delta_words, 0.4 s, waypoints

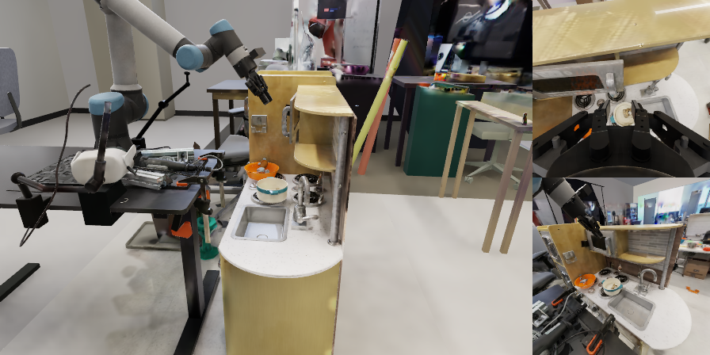R -1 195 1259, 56 82 -14, -28 3 -96, 36. Camera 601, 0 37 93, 100 0 0

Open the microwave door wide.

R right 61 down 54 away 8 tipnear 3 ccw 5 tipright 4 close 1
